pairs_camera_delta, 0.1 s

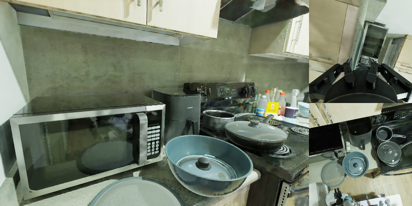R 48 334 264, -54 -19 82, -18 -93 -33, 56. Camera 407, 3 -98 -21

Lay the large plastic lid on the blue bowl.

position x=-24 y=+6 z=+45 rotation rx=-7.5 ry=-2.3 rz=+12.1 grip=+1
